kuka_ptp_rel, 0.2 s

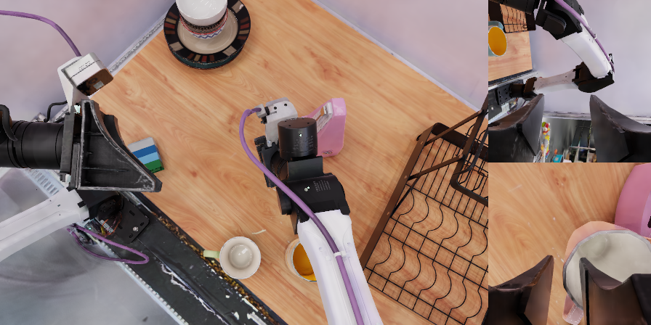R joints 49 112 89 -32 -7 -8, 305 62 103, 29 49 -82, 86 -51 0, 25. L joints -10 27 57 -39 40 -74, 117 146 371, 63 -77 -13, -5 -20 98, 47. Camera 132 2 763, 19 17 -97, 65 -76 0

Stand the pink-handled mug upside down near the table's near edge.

R: PTP_REL {A1 -0.16, A2 -0.32, A3 0.15, A4 -0.23, A5 -0.62, A6 -0.01}
R: GRIP(0.0)
L: PTP_REL {A1 0.49, A2 -0.12, A3 0.06, A4 -0.25, A5 0.14, A6 0.12}
L: GRIP(47.2)
